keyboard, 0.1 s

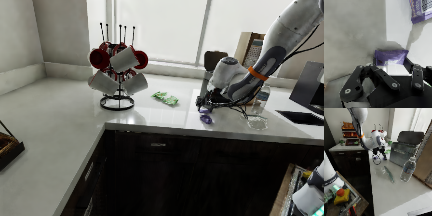R 299 381 869, -2 91 42, -100 -1 -3, 71. Camera 389, 5 41 91, 99 -11 0

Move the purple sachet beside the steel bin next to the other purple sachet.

> r13 s7 x40
